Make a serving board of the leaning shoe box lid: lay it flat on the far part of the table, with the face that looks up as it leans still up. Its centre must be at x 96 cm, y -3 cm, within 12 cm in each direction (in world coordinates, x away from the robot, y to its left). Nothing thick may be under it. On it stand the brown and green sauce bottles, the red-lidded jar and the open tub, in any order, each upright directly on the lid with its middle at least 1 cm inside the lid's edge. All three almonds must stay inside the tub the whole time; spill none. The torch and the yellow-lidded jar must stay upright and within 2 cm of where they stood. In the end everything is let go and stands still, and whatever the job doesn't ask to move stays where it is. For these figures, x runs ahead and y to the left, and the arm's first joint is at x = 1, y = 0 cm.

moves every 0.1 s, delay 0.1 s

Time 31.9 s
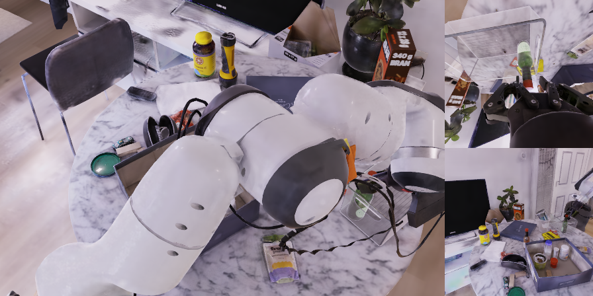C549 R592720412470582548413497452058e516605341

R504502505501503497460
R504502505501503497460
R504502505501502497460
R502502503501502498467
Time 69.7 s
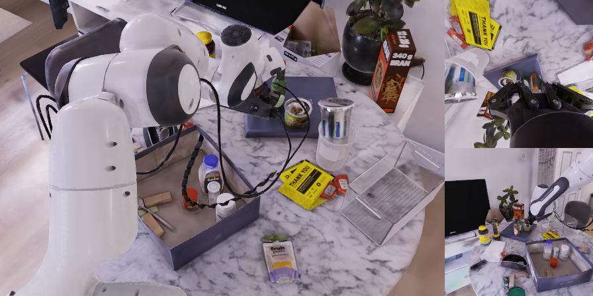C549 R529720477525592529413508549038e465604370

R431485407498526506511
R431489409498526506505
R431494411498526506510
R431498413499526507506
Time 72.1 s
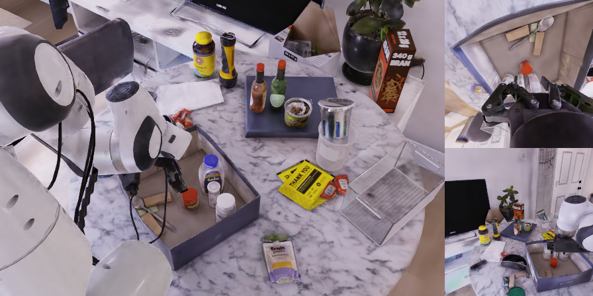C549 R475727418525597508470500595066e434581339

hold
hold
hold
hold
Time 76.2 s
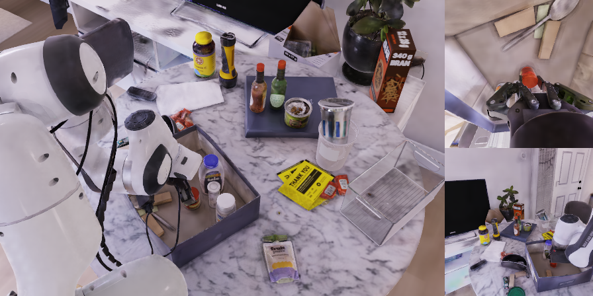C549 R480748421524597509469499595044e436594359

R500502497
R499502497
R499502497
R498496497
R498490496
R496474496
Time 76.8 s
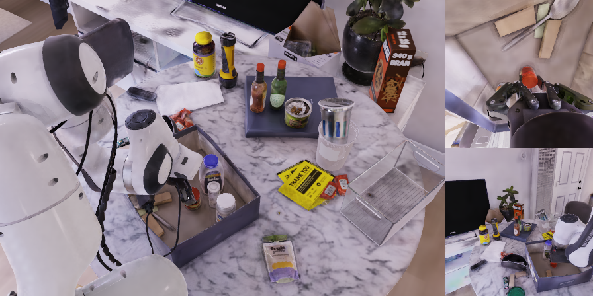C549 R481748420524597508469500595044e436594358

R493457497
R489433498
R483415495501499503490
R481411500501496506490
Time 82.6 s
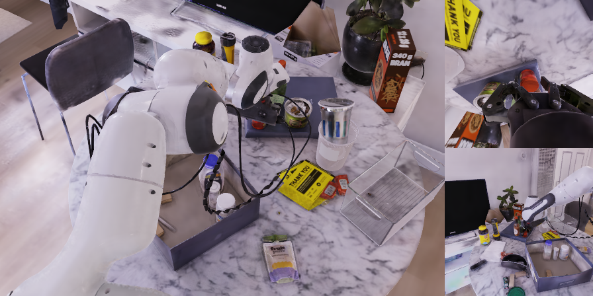C549 R531743490509597520408501539064e477630379

R489408462
R485414454
R486432456
R488448460
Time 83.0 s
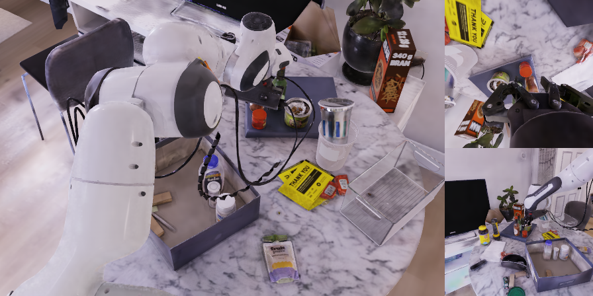C549 R529723486509597523408499539064e475614374

R493464469
R497474476
R500479483
R502480487
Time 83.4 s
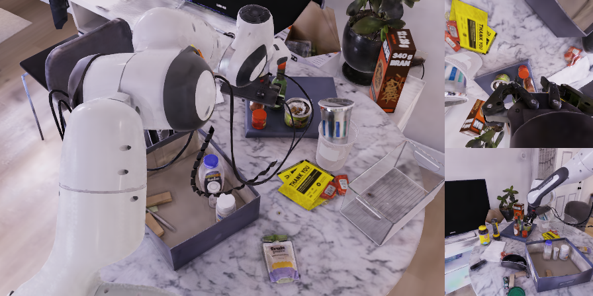C549 R526717480507597521408498539064e472605370

R502479490502499497500
R502477491502499497500
R501478493502499498500
R500482494
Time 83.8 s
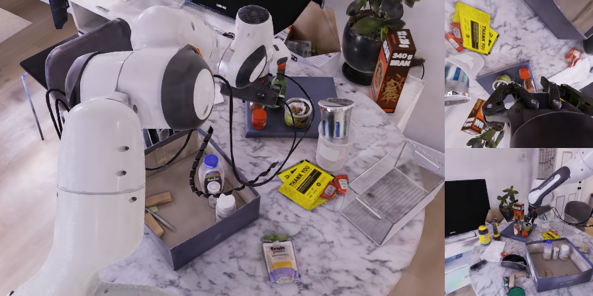C549 R527715478509597521408500538064e472603369

R500489495
R501495497
hold
R501503502
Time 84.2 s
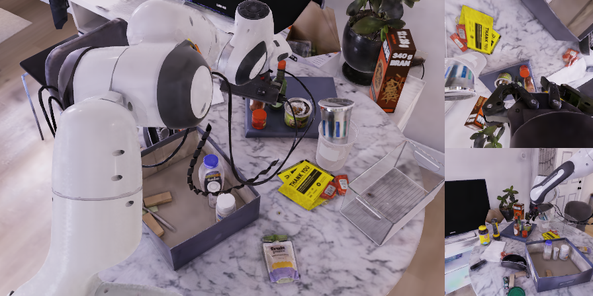C549 R527711476509597523408500538064e471599366

R501503503
R501502504
R501502504
R501502504
R501502504
R502502504
R502502504
R502502504
R501501504
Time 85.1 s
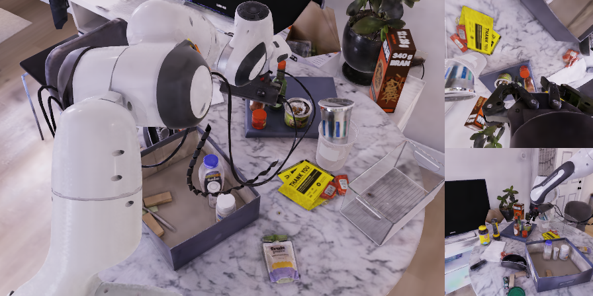C549 R527712476509597522408500538064e471599366

R501501503
hold
hold
hold
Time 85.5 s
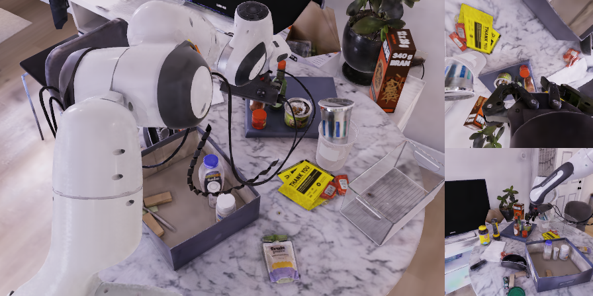C549 R527712477509597523407500538064e471600367

hold
hold
hold
hold
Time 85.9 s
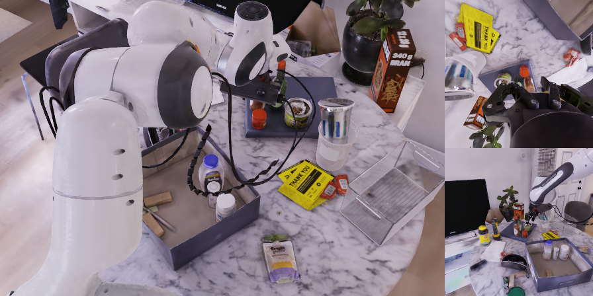C549 R527712477509597523407500538064e471600367

hold
hold
hold
hold
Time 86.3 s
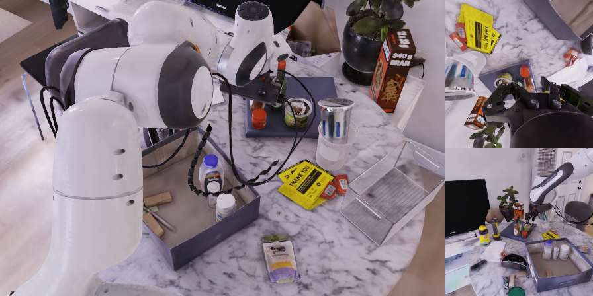C549 R527712477510597523407500538064e472600367

hold
hold
hold
hold
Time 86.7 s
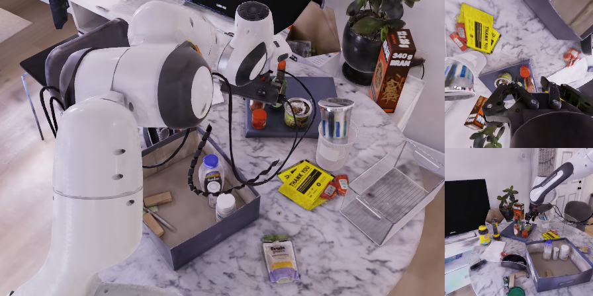C549 R527712477510597523407500538064e472600367

done
